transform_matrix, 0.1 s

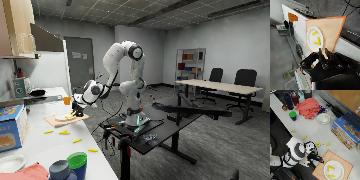R 445 -219 201, 20 -74 -64, -14 63 -76, 22. Camera 811 850 612, -68 -70 -21, -71 70 0
matrix: -0.970 -0.140 0.197 0.445 -0.241 0.630 -0.739 -0.219 -0.021 -0.764 -0.645 0.201; gripper: 0.022

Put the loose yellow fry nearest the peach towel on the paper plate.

matrix: -0.976 -0.171 0.136 0.443 -0.219 0.779 -0.587 -0.190 -0.006 -0.603 -0.798 0.204
